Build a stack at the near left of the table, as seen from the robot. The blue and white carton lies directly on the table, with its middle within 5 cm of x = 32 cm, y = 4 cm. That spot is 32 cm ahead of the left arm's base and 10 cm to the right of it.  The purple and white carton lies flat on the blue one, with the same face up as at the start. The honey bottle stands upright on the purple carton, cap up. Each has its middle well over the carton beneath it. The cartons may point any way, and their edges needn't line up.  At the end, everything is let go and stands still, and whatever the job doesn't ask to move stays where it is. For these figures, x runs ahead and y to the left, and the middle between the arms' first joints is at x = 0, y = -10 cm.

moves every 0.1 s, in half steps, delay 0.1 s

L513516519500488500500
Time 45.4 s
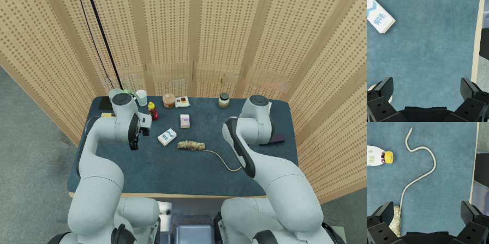C557 R569730367501600500501500400085e569646248 L444728367498600503499503400085e446645248

L525530538500476500500
L545554567498472501500
L552562582497472499500
L554564588499470498500
L553564586499470498500
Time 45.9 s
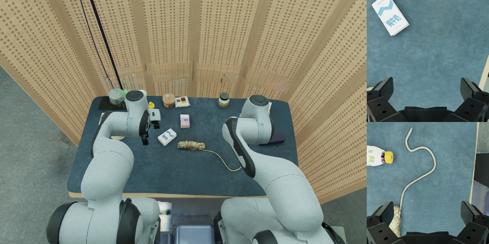C557 R569730367501600500501500400085e569646248 L453739380498600502521502402085e448640265

L553564584500472500500
L555568585498472501500
L549574581498472501500
L546576577500472500500
L539586567500472500500
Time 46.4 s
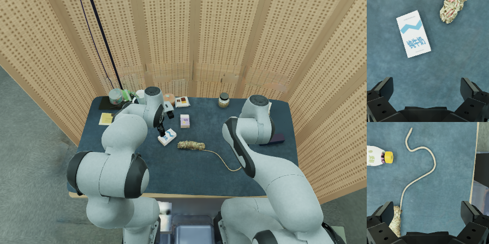C557 R569730367501600500501500400085e569646248 L466757401499600500546501411085e449639297

L536592560500472500500
L525590544500472500500
L519582534500472500500
L507564516500484500500
L504550511
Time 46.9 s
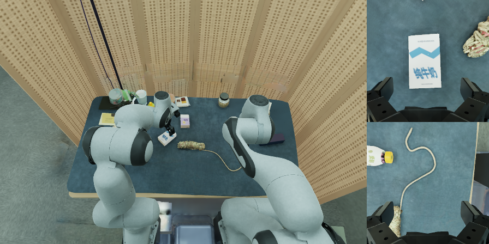C557 R569730367501600500501500400085e569646248 L473779412500600499567500425085e449646320

L501524504
L501506502
hold
hold
hold
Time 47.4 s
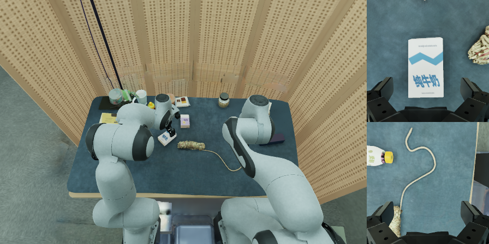C557 R569730367501600500501500400085e569646248 L474784413500600500567500426085e449649325

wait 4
L498526501
L497552503
L497568505
L499564504
L501544504
L501538502
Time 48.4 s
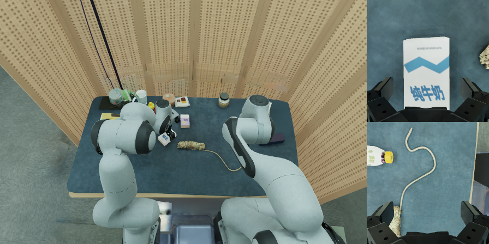C557 R569730367501600500501500400085e569646248 L473797413500600499567500426085e449654333

L501530502
L501524502
L501512502500500500460
L501506502500500500460
L501504502500500500460
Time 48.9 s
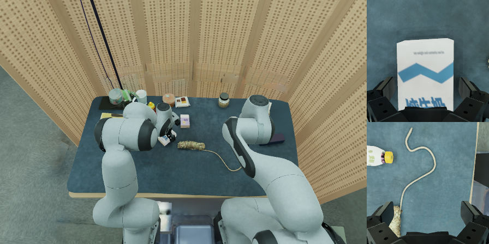C557 R569730367501600500501500400085e569646248 L473803413499600499567500426077e450658337

L501504502500500500460
L501502502500500500460
L501502502502500499460
L500500500502500499460
L500500500502500499460
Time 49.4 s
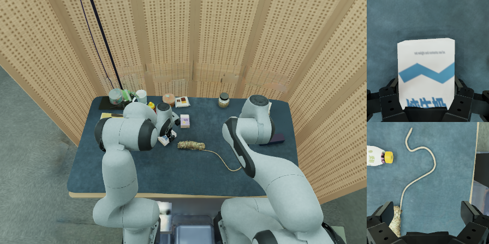C557 R569730367501600500501500400085e569646248 L473803413499600499567500426058e450657336

L500482500
L500464500
L500432500
L501414496
L501444496
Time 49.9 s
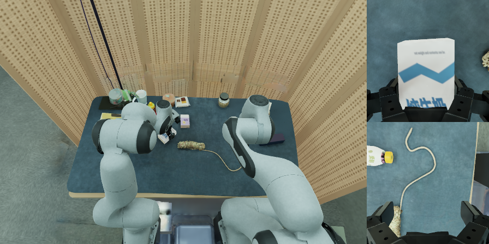C557 R569730367501600500501500400085e569646248 L473794414499600500567501426058e450654333

L500484494
L501512497
L501504502
L501492502
L501494497
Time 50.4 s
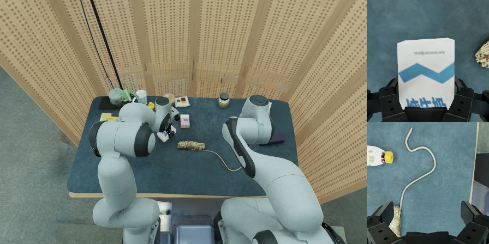C557 R569730367501600500501500400085e569646248 L473790414500600500567501426058e449652329

hold
hold
hold
hold
hold
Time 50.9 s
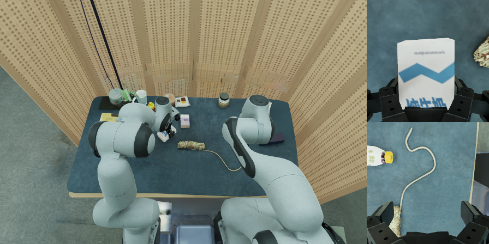C557 R569730367501600500501500400085e569646248 L473790413500600500567500426058e449651327

L499484484500486500490
L497470465500474500490
L497466425499472503490
L497474400499472503490
L496490390500470500490
L494494397502470499490
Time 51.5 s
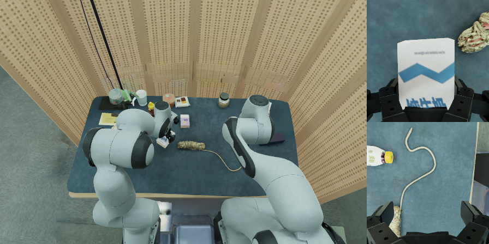C557 R569730367501600500501500400085e569646248 L472784398499600499582500443058e450644316

L494500403502470499490
L499504408503472501490
L500512416500472500490
L498518423500470500490
L497528440500470500490
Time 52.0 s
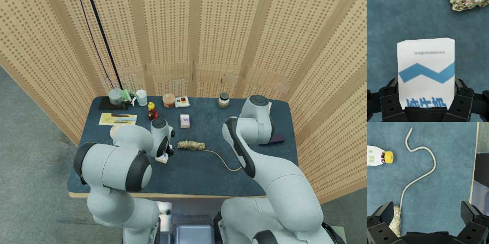C557 R569730367501600500501500400085e569646248 L471786374499600499595500467058e450639300

L500536448503472501490
L500542462502472499490
L500544473500472500490
L499542485500470500490
L501538496501470502490
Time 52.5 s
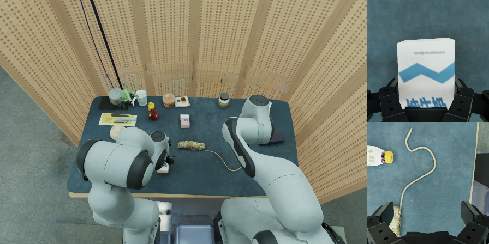C557 R569730367501600500501500400085e569646248 L470796363500600499600500494058e451640303

L500532500501484502490
L500528500
L503518501
L502514499
L500506500
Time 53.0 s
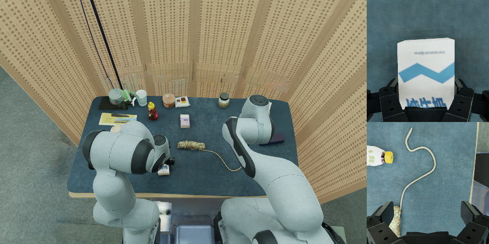C557 R569730367501600500501500400085e569646248 L470803363499600499600501504058e451643313

hold
hold
hold
L501502502500500500527
L501500502500500500528
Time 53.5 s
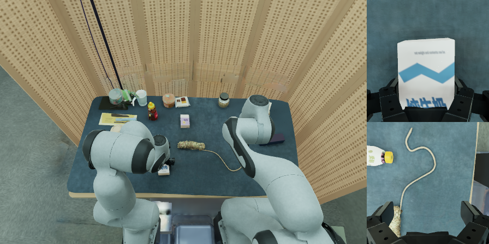C557 R569730367501600500501500400085e569646248 L470803363499600499600501504058e451644314

L501500502500500500528
L500498500500500500527
L499470498500500500518
L499440498500500500509
L509406522
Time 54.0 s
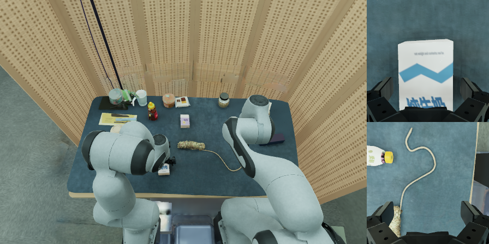C557 R569730367501600500501500400085e569646248 L470800364500600499600500504085e451643311

L521396546
L536422585
L542450604
L544480616
L545486618
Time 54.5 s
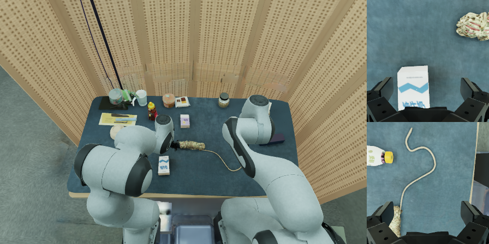C557 R569730367501600500501500400085e569646248 L478780382500600500600500504085e451640300

L547488619
L547494619
L547502619
L547502619498498501500
L547500619
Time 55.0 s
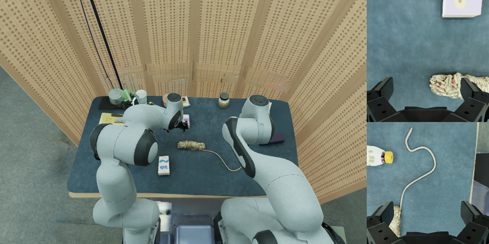C557 R569730367501600500501500400085e569646248 L489779413500600500600500504085e453649324

L547502619
L544510608
L539512599
L529516569
L520518548
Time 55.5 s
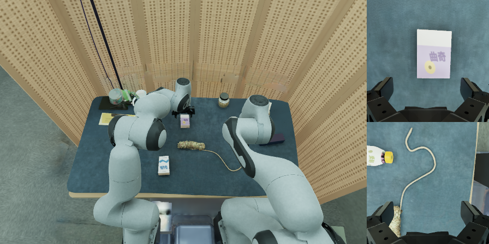C557 R569730367501600500501500400085e569646248 L500782441500600499600500505085e458665343

L509510520
L504500507
L501492497
L501494496
L501498496
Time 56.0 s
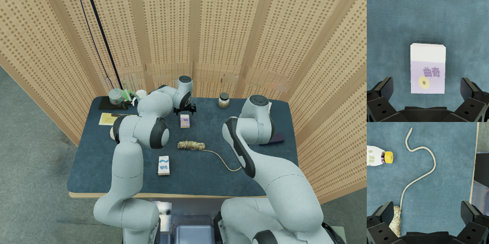C557 R569730367501600500501500400085e569646248 L502784445500600499600500505085e459670347

L501496497
L502496499
hold
hold
hold
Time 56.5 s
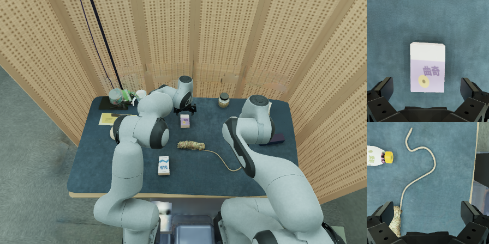C557 R569730367501600500501500400085e569646248 L502784445500600499600500505085e460670347

hold
L500526500
L502552499500502500500
L503570501
L503566503
L499546504
L501538504
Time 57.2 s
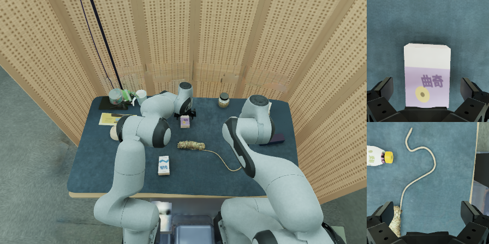C557 R569730367501600500501500400085e569646248 L502797444500600499600501504085e461675350

L501530504
L501524504
L501514504502500499460
L501508504502500499460
L501504502500500500460
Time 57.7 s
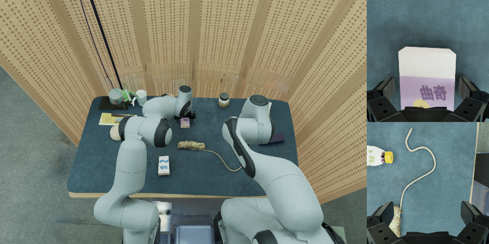C557 R569730367501600500501500400085e569646248 L502803445500600499600500504077e462679352

L500504500500500500460
L501500502500500500460
L501500502500500500460
L501500502500500500460
L501498502500500500460
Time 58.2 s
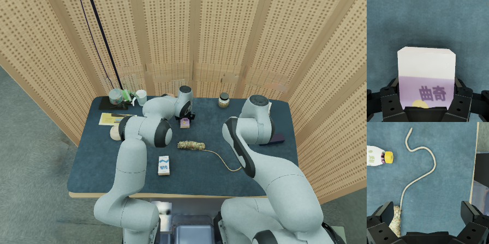C557 R569730367501600500501500400085e569646248 L502803445500600499600500504056e462679352

L501480502
L500462500
L501432497
L501418496
L500448494
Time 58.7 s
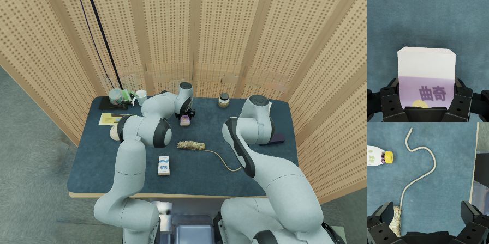C557 R569730367501600500501500400085e569646248 L502794446499600500600501504056e461675350

L498486494
L501514496
L503506501
L501494502
L499496498
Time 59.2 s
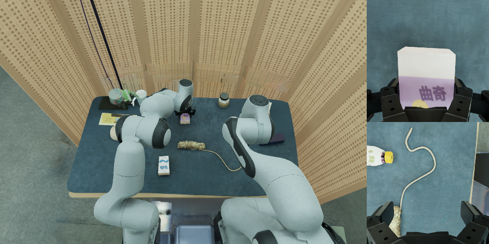C557 R569730367501600500501500400085e569646248 L502790445499600499600501504056e461672348

L501504497
hold
hold
hold
hold
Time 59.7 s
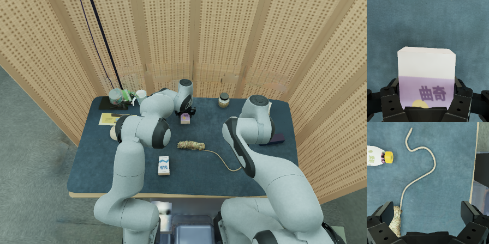C557 R569730367501600500501500400085e569646248 L502790445500600499600500504056e460671347

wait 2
L493484484
L487470466
L474464433
L467474412
L460490395
L459492393
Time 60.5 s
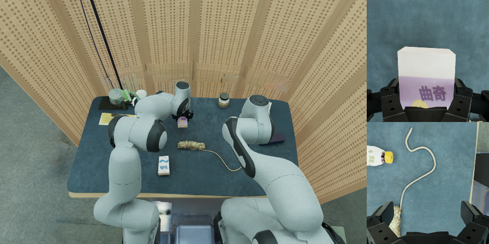C557 R569730367501600500501500400085e569646248 L497784431499600499600501504056e458661338

L459492393
L459494393
L460498395
L460498397
L462498403
